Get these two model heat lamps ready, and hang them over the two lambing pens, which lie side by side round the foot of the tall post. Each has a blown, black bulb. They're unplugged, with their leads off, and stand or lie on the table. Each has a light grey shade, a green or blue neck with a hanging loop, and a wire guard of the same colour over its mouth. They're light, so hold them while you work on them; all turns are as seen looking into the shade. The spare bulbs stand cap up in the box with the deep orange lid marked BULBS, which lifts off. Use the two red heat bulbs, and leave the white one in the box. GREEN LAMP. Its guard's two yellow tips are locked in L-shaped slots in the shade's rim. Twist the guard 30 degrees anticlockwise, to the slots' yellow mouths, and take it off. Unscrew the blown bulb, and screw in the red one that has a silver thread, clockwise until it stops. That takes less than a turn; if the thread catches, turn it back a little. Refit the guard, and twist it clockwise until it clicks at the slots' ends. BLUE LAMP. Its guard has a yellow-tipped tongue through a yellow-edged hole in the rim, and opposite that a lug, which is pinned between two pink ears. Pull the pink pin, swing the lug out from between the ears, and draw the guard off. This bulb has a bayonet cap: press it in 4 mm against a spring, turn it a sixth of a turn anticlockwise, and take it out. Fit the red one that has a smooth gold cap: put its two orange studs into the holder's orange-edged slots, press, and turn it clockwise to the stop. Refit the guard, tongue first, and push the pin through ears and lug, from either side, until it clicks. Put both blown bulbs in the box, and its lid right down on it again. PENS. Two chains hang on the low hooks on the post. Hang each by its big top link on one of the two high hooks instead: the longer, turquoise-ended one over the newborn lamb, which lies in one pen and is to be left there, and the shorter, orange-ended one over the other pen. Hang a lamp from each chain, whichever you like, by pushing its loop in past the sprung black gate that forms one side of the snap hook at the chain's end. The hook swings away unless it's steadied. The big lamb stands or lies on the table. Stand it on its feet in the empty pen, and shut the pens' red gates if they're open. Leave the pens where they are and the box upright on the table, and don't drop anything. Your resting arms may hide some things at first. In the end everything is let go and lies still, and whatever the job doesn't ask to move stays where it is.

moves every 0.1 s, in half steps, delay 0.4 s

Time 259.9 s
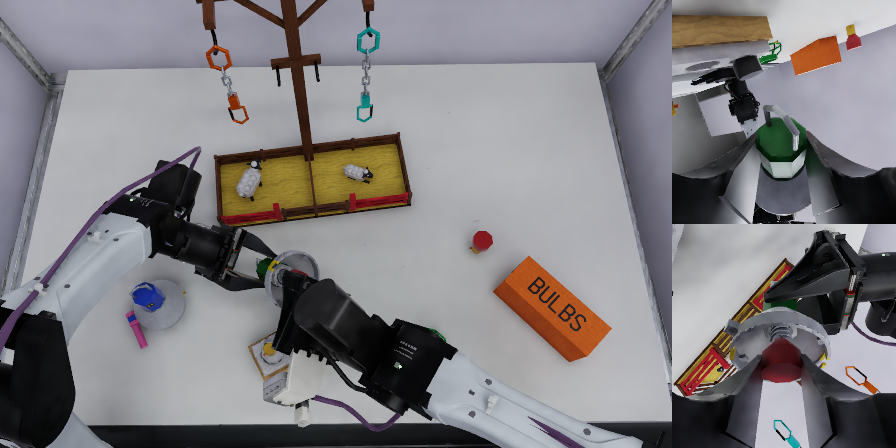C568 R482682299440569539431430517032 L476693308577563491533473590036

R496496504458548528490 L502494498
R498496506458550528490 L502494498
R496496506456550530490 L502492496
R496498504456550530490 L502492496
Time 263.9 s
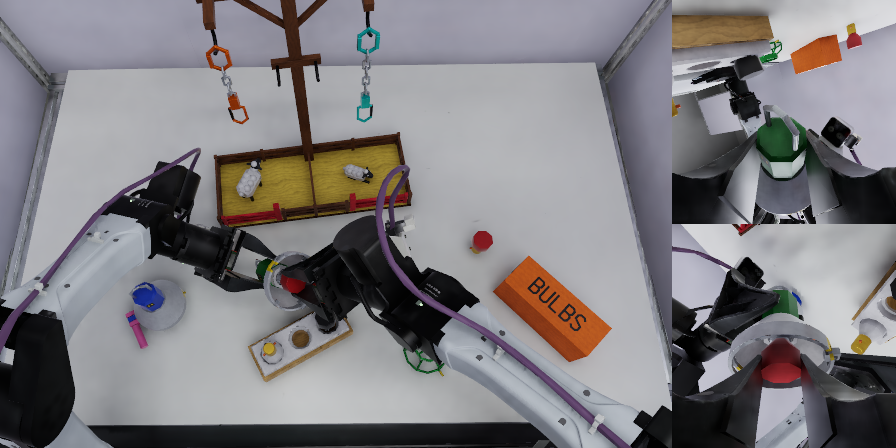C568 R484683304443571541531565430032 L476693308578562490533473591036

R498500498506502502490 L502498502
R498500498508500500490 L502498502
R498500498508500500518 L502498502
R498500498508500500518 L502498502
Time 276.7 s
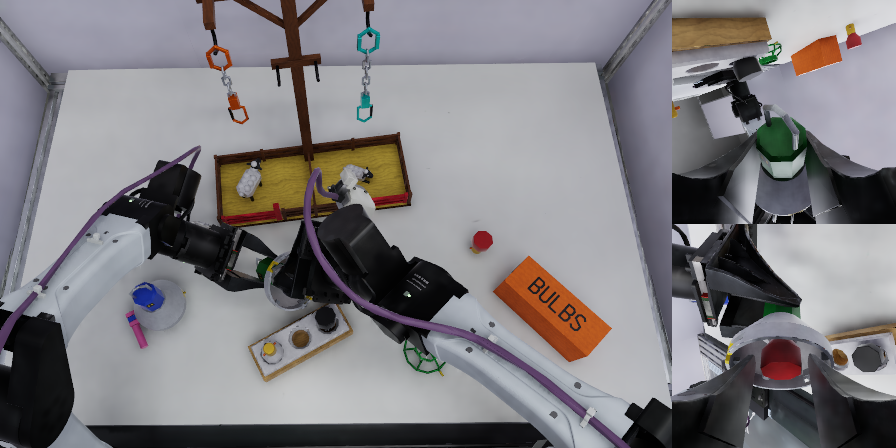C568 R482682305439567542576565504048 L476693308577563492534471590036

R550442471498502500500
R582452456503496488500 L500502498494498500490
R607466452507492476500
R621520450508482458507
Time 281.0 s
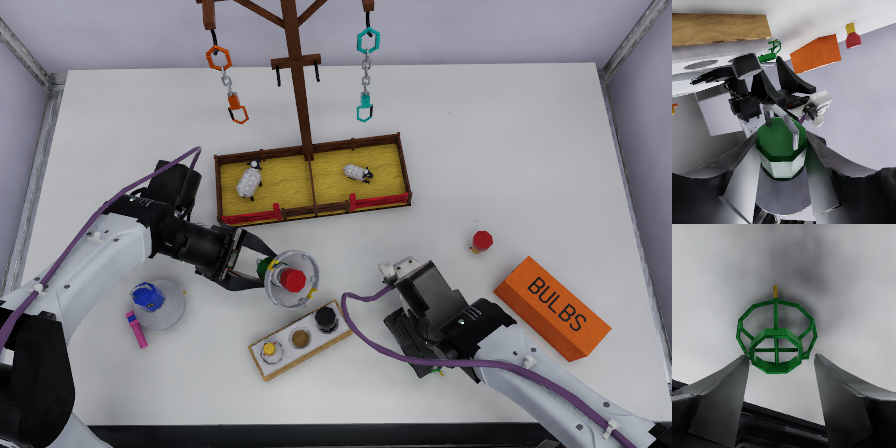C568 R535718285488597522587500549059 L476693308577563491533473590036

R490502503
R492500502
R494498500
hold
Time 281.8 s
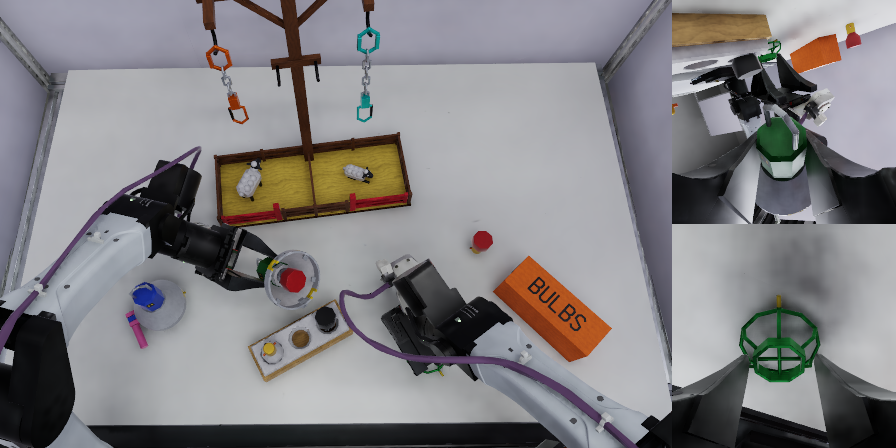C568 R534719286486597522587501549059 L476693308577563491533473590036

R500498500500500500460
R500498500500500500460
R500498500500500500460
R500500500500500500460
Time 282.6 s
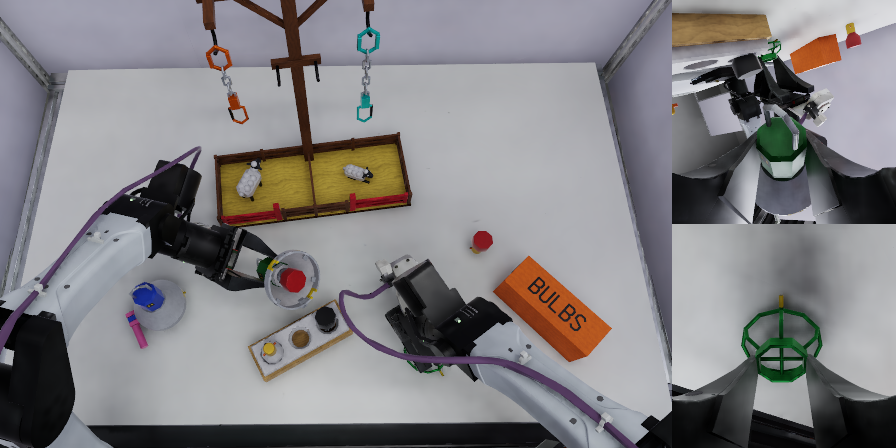C568 R533719285486597522587502549042 L476693308577563491533473590036

R500458500
R498418500
R482376505503494510490
R468350508509488521490
R456348502510480531490
R448356495510472535490
R438364497512462539490
R426366500516456543490
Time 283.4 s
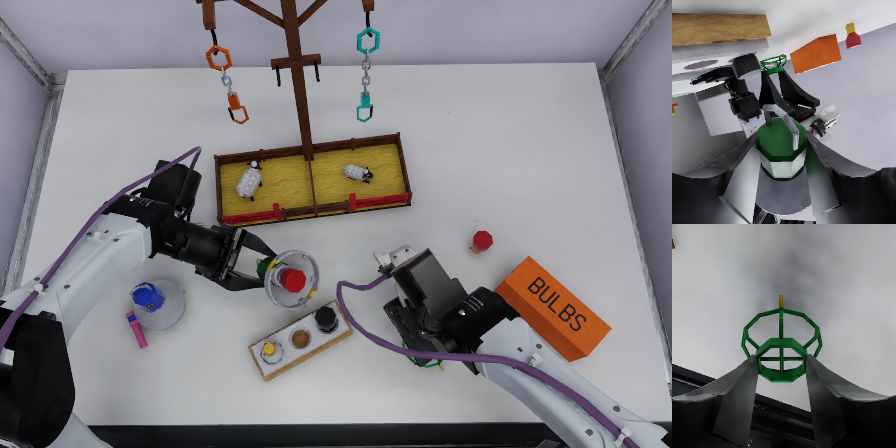C568 R531708288484596524587503549042 L476693308577563491533473590036

R412370505525448549490
R399372509533442556490
R383392514543434564490
R368404525552430571490
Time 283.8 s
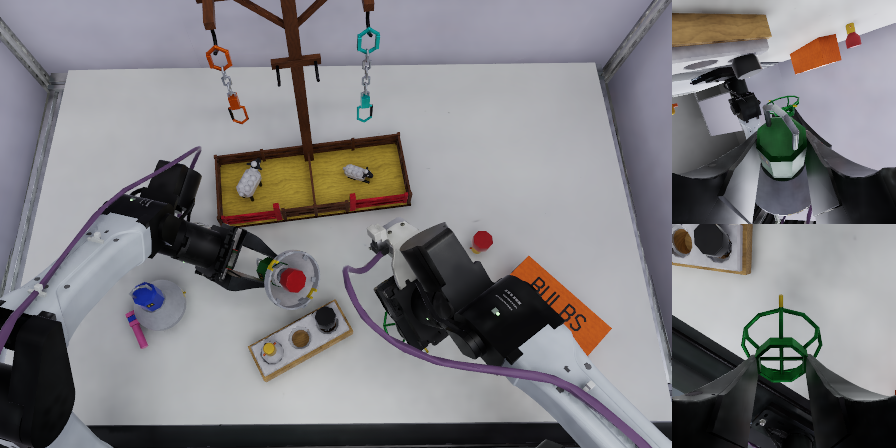C568 R522686290464589528580514558042 L476693308577563491533473590036

R372440535553436565490
R380476536549446555490
R402508539536462536490
R415526545527476523490
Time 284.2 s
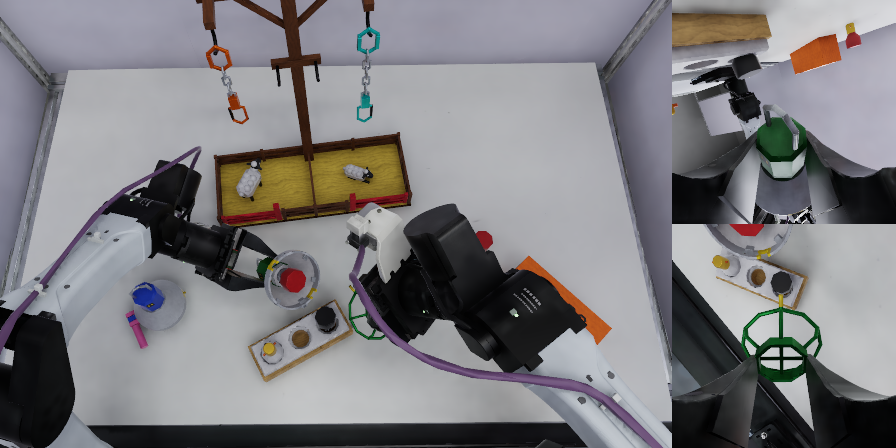C568 R509671291438574525560524576042 L476693308577563491533473590036

R442512539521486517490
R465496526519492513490
R481484515517494511490
R485482509515494511490
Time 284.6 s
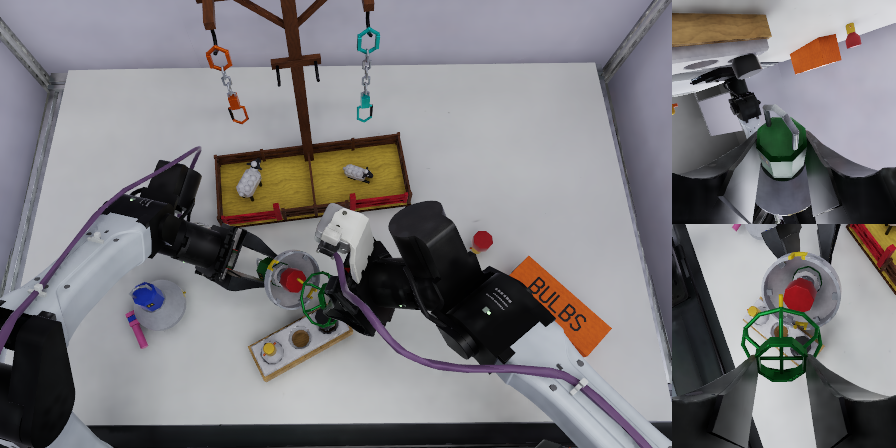C568 R494671295419555519536522590042 L476693308577563491533473590036

R490486505512494509490
R492488504510494507490
R494490502510494505490
R496492502508496504490
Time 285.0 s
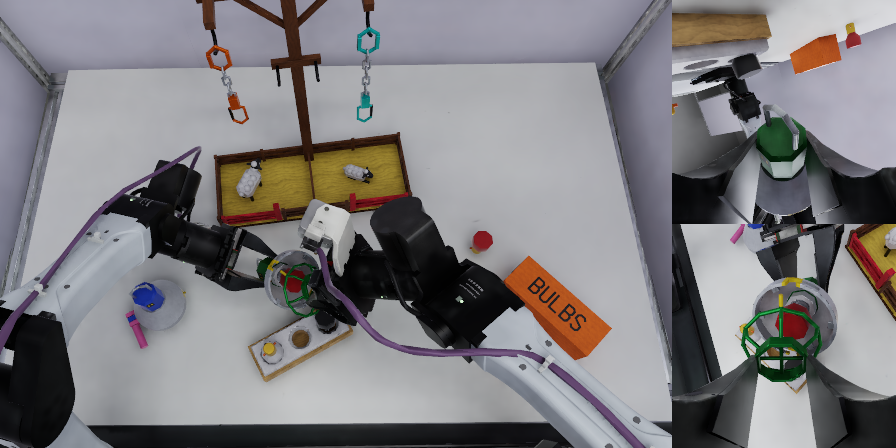C568 R489673298416551519534520592042 L476693308577563491533473590036

R500496500
R500496498
R502494498
R502494500
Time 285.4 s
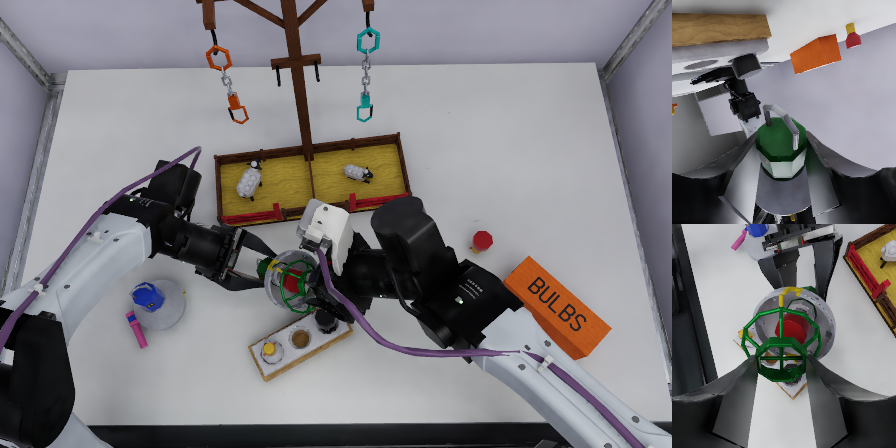C568 R488672299415549520531517593042 L476693308577563491533473590036

R502494498
R502494500
hold
hold
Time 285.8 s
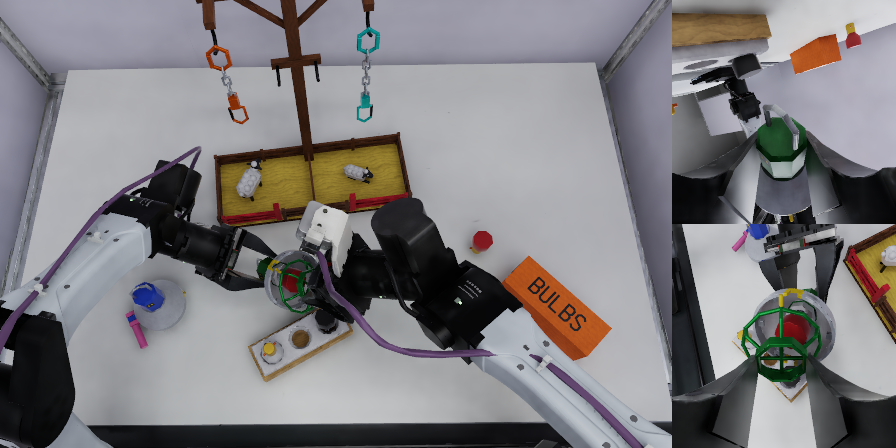C568 R488672299414548519530516594042 L476693308577563491533473590036

hold
hold
R496504502
R490506503500504502490
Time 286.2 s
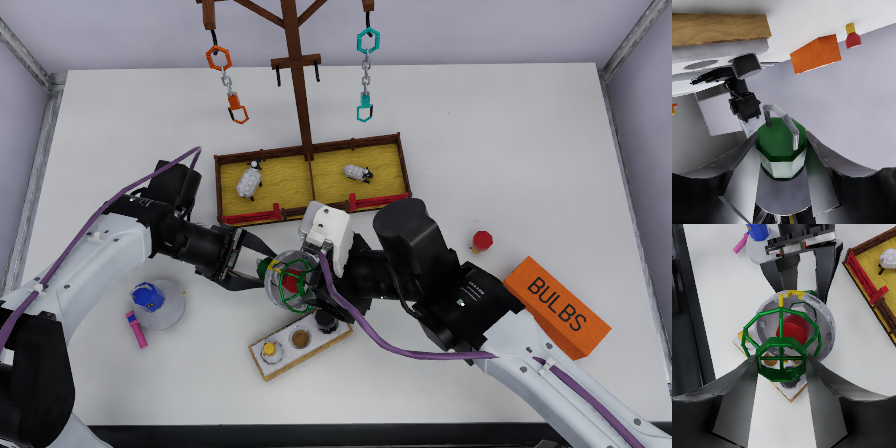C568 R488671299414547520530516594042 L476693308577563491533473590036

R486510507
R481516509
R487520511
R489524511496506498490
R493526510494506496490
R496528508494506496490
R498526508492506496490
R499526510492506496490
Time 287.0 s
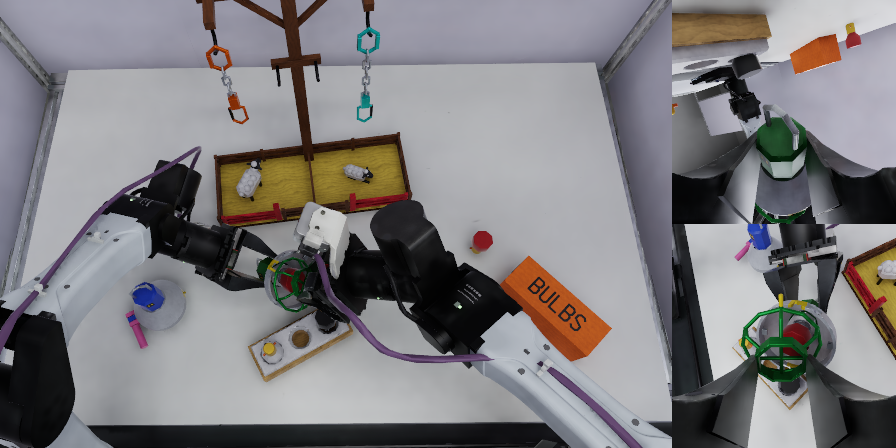C568 R486670299413544520529514595042 L476693308577563491533473590036

R501524510492506496490
R504516508496504498490
R507506510
R509504515
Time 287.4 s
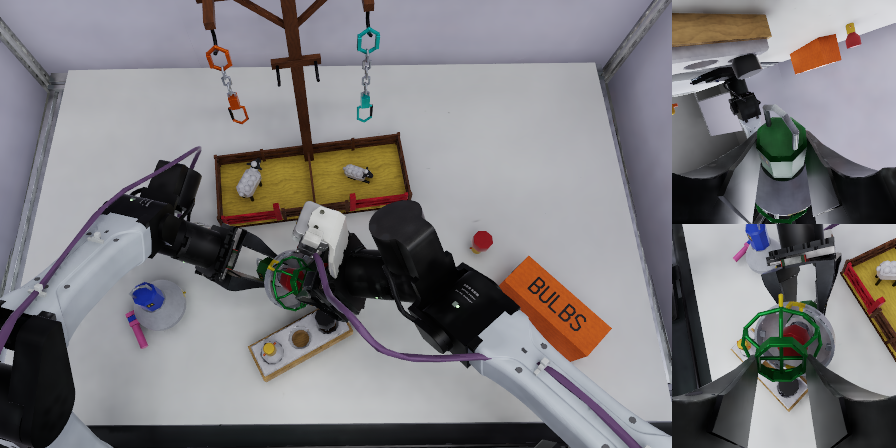C568 R485671299413545521530514594042 L476693308577563491533473590036

R513502519500504498490
R513500521500506498490
R513500519
R509500515
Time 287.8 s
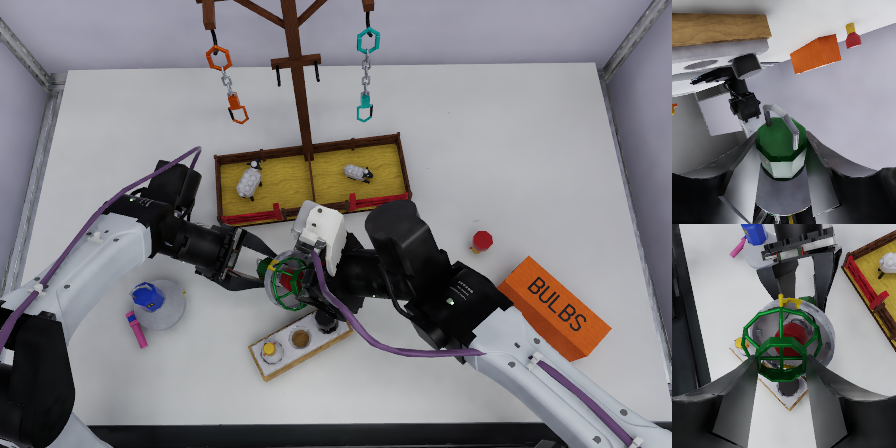C568 R485673300414546521531516594042 L476693308577563491533473590036

R507498512
R507500512
R507500512
R507498512
R505498510
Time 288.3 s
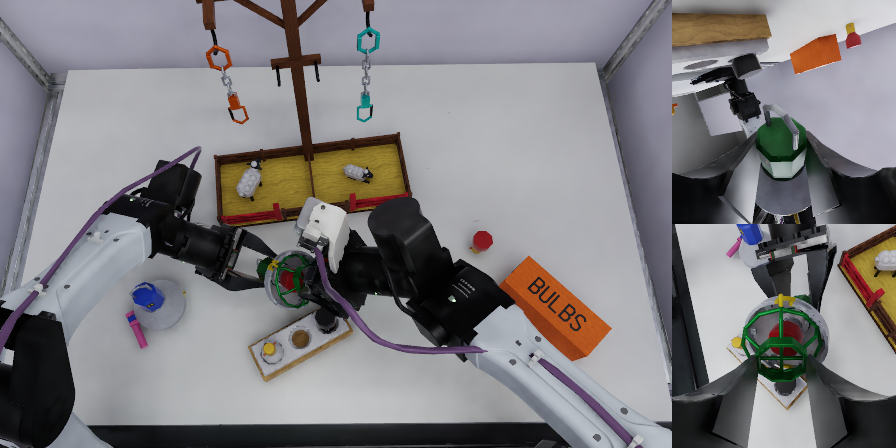C568 R486673301414546522532516593042 L476693308577563491533473590036

R504496508
R504496506
R502496506
R502496506
R502496504
R502496504
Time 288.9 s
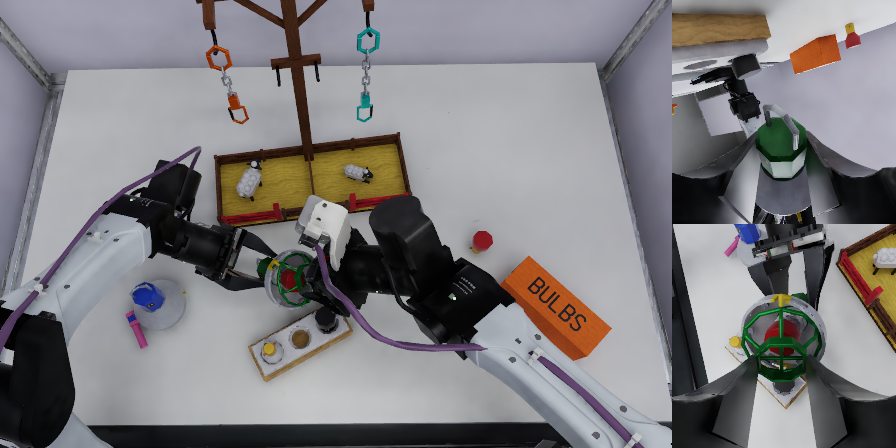C568 R487673302414547522533516593042 L476693308577563491533473590036

R502496504
R502496504
R502496504
R500496502
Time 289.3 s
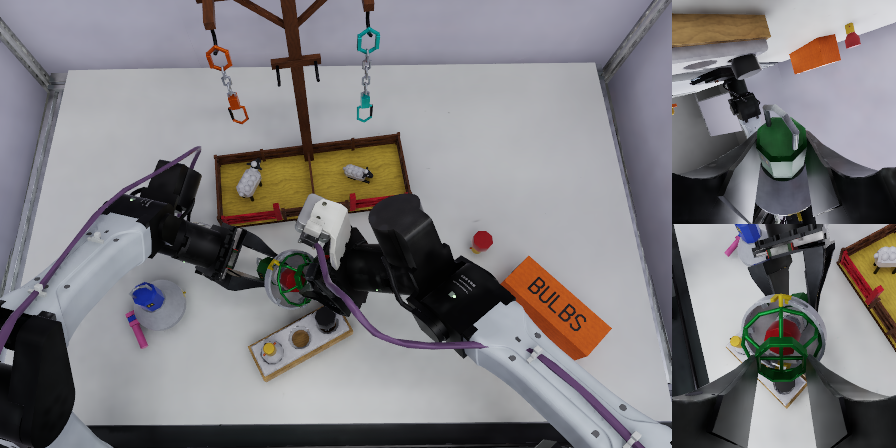C568 R487673302414547521532517593042 L476693308577563491533473590036

R500496502
R500496502
R500496502
R500496502
R500496502
R500496502
R500496502
R500496502
hold
R498498500506504498490
R494498498510506497490
R494498500512510495490
R494500500516514495490
R494500498516516495490
R492502496518518495490
R492502498518518497490
R492504498516518499490
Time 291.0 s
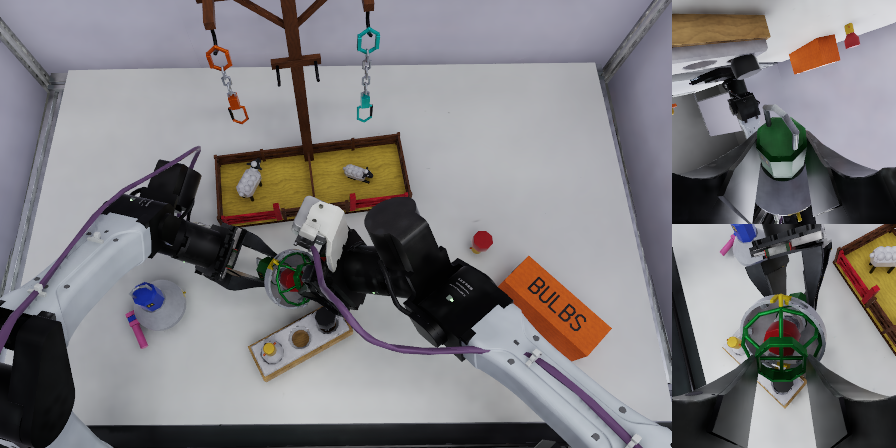C568 R486674302416548524535514593042 L476693308577563491532473591036

R494504500514516499490
R492504498514516499490
R490506497518514497490
R488508497520512497490
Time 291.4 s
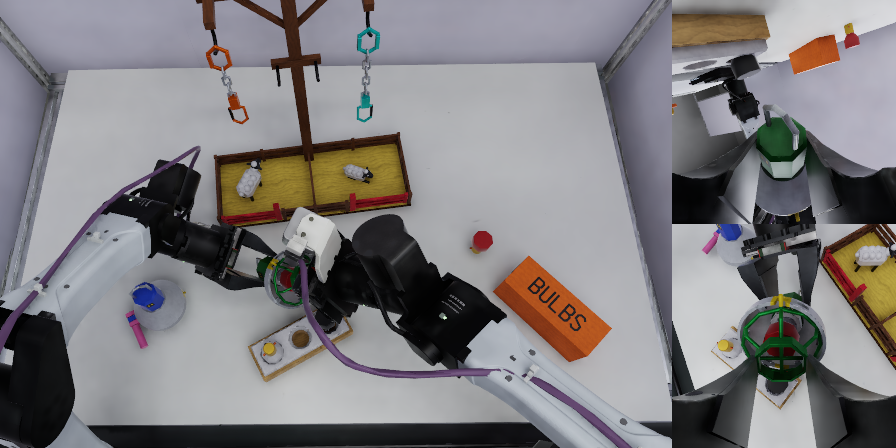C568 R485674301420550533541504591042 L476693308578563491532473591036

R490508499514514501490
R492508500506514504490
R494506498502512506490
R494504498500508508490
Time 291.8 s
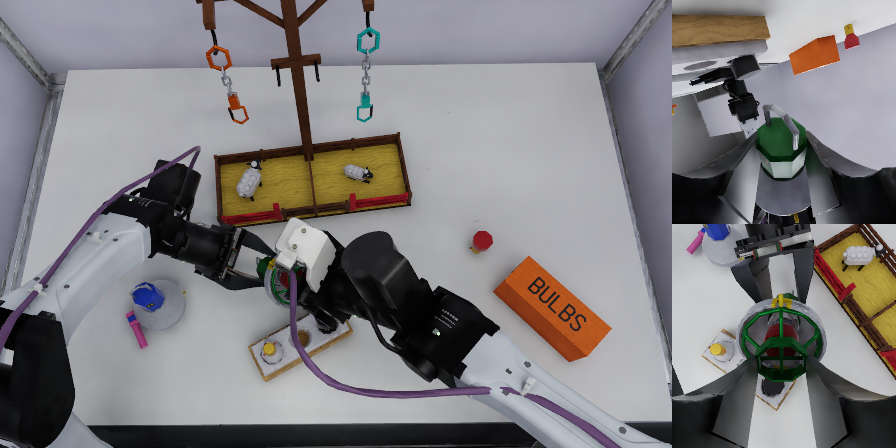C568 R484675301424550541546497589042 L476693308577563491533473591036

R494504496500506508490
R494504496498504508490
R494504494500504508490
R494504496500504506490
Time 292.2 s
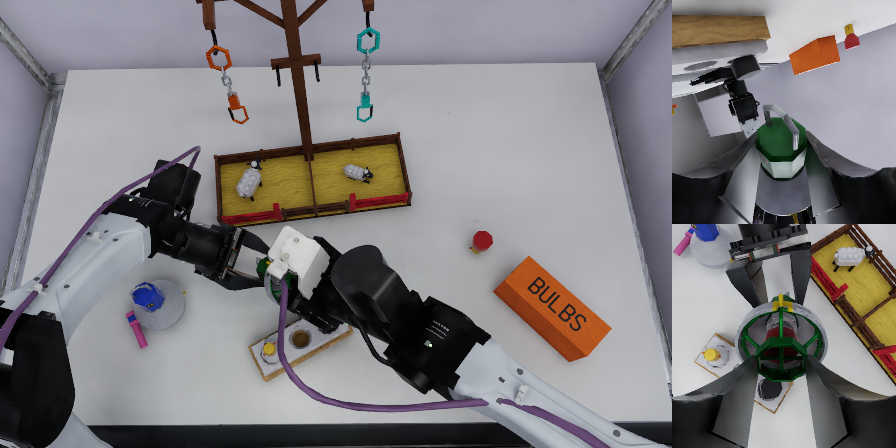C568 R484675301427550546549492587042 L476693308577563491533473591036

R494502496
hold
hold
hold
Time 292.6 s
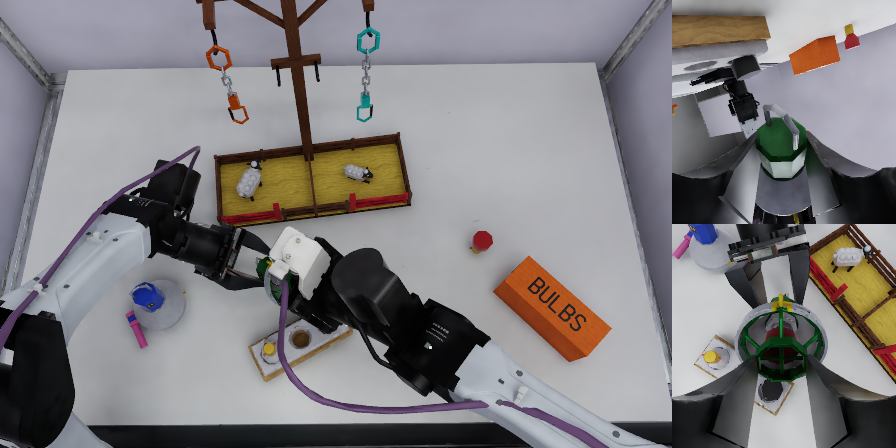C568 R484675301427548547551493586042 L476693308577563491533473591036

hold
R498500500490510507490
R498500498479520515490
R500500500471530520490
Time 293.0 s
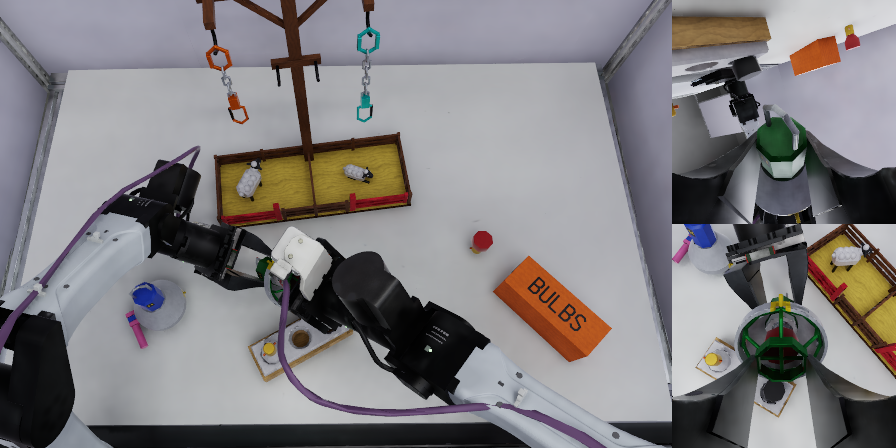C568 R484676301427548549552494585042 L476693308577563491533472590036

R500500500467536524490
R500502500465538526490
R502502500465540526490
R502500500465540526490
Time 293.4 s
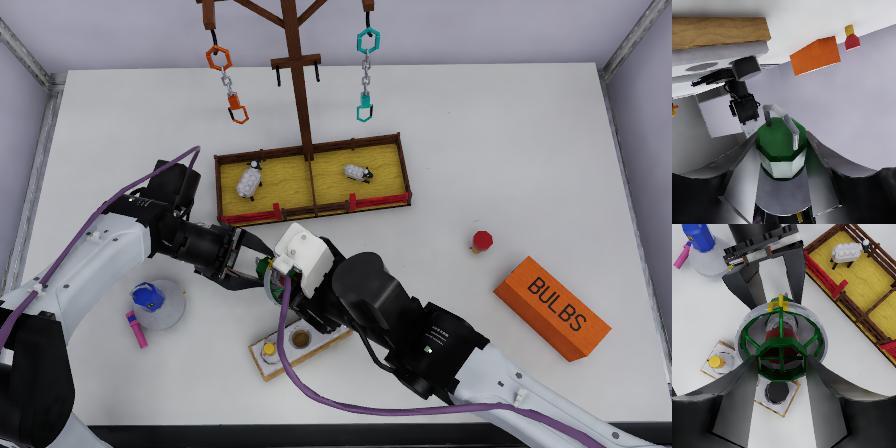C568 R484676301428548550557500582042 L476693308577563491533472590036

R502500500463540526490 L502498498
R500500498471530520490 L502498498
R500500498481520513490 L502498498
R500500498490510505490 L502498498
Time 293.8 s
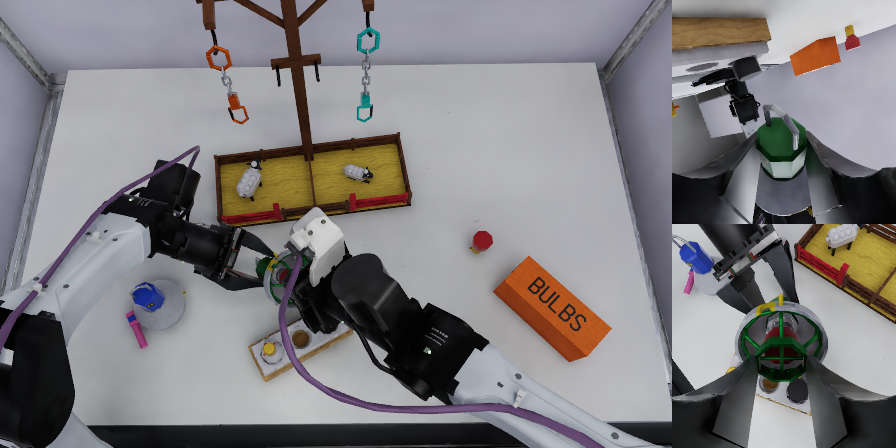C568 R484676302432548556570518569042 L476693308577563491533472590036

R500500498494506504490 L502498498
R500500498494504504490 L504498498
R500500498494504504490 L504496498
R500500498494504504490 L504496498
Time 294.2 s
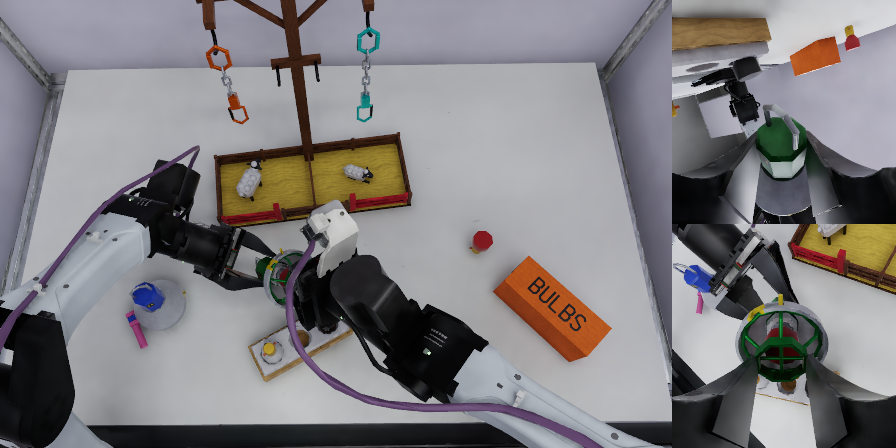C568 R485676303436548559576532557042 L476693308577563491533472590036

R500500498494504504490 L504496498
R500500498494504504519 L504498498
R500500498494504504519 L504496498
R500500498494504502518 L502496498
R500508492492500498500 L500500504
R503512488492496496500 L496502508
R503512488492496496500 L496502508
R503512488494496494500 L496502508
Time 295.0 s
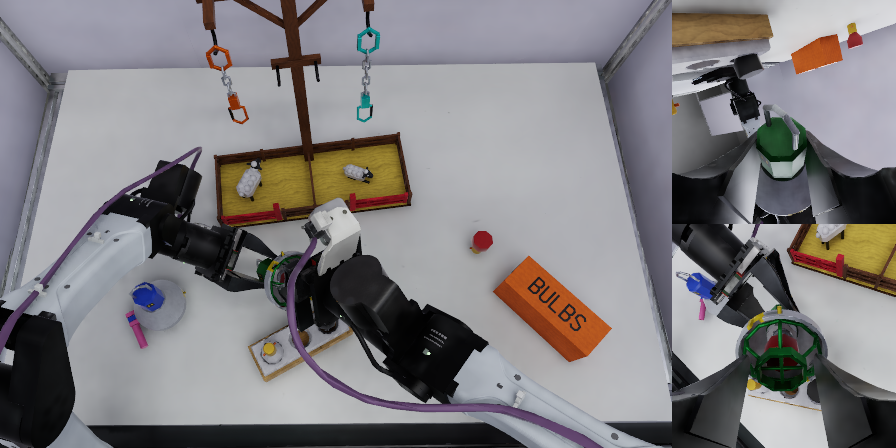C568 R484674304436546561577534554058 L476693307577563490534473590036

R523484475494496496500 L498502506
R546456464 L498502506
R535428486506494502500 L498502504
R517406515518492507500 L498502504
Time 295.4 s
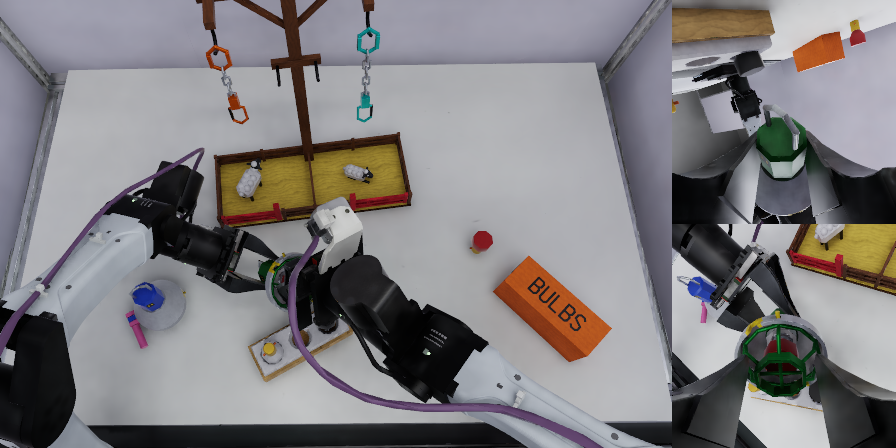C568 R484675304437547562577535553059 L477693307578562489534473590036

R485418557526492507492 L475486525528508498490
R470442582530490504492 L453472546555518491490
R459460596532488502486 L439458563581528488490
R454458606538488502491 L438444573597536487490
